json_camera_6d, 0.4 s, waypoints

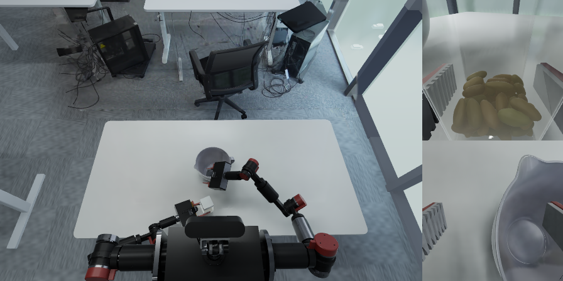R -22 197 1289, -60 13 79, 24 -91 33, 70. L -30 374 1301, 90 -25 37, 41 77 -49, 57. Camera 1369, 1 -53 -85
{"right": {"position": [-0.022, 0.197, 1.289], "rotation": [-0.766, -0.389, -0.512, 0.241, -0.912, 0.332], "gripper": 0.070}, "left": {"position": [-0.030, 0.374, 1.301], "rotation": [0.164, -0.591, -0.789, 0.412, 0.768, -0.490], "gripper": 0.057}}

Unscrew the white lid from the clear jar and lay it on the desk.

{"right": {"position": [-0.022, 0.197, 1.289], "rotation": [-0.766, -0.389, -0.512, 0.241, -0.912, 0.332], "gripper": 0.069}, "left": {"position": [-0.031, 0.348, 1.259], "rotation": [0.164, -0.588, -0.792, 0.415, 0.770, -0.485], "gripper": 0.016}}
